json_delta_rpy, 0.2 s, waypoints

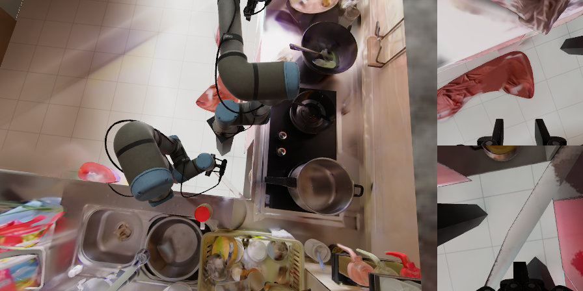R 154 40 568, 2 9 -100, 67 -74 -5, 0. L -321 564 942, 0 0 -100, 51 -86 0, 35. Camera 305 -10 1849, -18 11 -98, 53 85 0

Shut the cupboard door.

{"right": {"position": {"x": -2.4, "y": 62.0, "z": -3.4}, "rotation": {"roll": 12.5, "pitch": 1.5, "yaw": 0.6}}}
